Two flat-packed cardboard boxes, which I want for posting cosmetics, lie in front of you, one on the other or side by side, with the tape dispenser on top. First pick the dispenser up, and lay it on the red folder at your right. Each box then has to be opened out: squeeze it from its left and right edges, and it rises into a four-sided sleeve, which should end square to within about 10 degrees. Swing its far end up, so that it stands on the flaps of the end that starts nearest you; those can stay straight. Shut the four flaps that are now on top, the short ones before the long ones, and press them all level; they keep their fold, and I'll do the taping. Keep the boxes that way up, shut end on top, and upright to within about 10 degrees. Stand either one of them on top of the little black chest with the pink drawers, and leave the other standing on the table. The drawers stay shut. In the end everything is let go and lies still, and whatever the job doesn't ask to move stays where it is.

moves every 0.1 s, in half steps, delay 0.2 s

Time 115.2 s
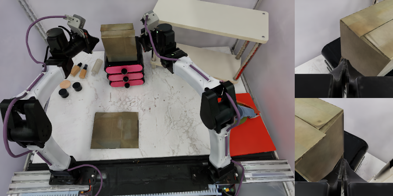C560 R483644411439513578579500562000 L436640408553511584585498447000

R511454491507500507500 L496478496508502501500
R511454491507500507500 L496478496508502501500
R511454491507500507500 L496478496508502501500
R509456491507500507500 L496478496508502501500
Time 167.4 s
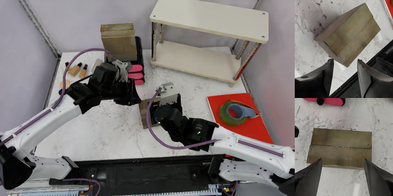C560 R504660330474542587596499529066 L481660338562565544578455457039

R517496486 L494496497506490501500
R515498488 L496496502504492502500
R515498490 L499500508502494502500
R513498493 L501504510
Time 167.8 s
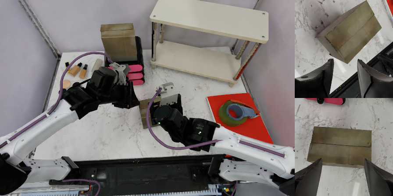C560 R505660329474543586596499529066 L479660335560564547580456459039

R513498493 L501506510
R513496493 L501506510
R511496493 L503506510
R508498495 L503506508
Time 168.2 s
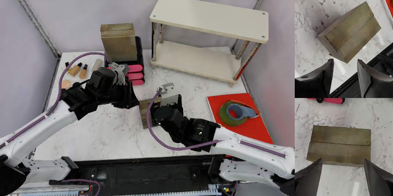C560 R505660328475544586596499529066 L479659336560564548580456459039

R504500500 L503506508
L505504506
L504500504
L502496504
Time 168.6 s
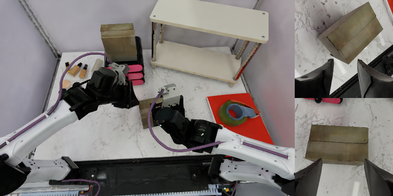C560 R506659328476543587596499527066 L479660336558565549581457460039

L502492502
L502492502
L502494502
L502494502
L502494502
L500494502
L500494502
L500496500
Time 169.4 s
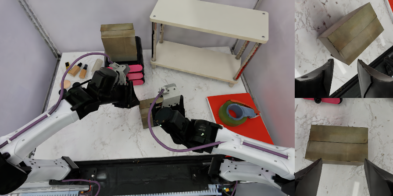C560 R506659328476543587596499527066 L479661337558565549581457460039

hold
hold
hold
hold
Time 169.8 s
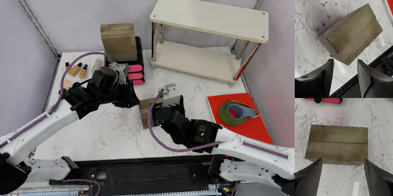C560 R506659328476543587596499527066 L479660337559564549581457460039

hold
R528500501500492500508 L483500492513498507512
R559500502500486500508 L468500485525498512512
R562502500500484502505 L464500481527498513509
R572510497500478498500 L452504481534498517513
R565520491497470494500 L448506485538498522512
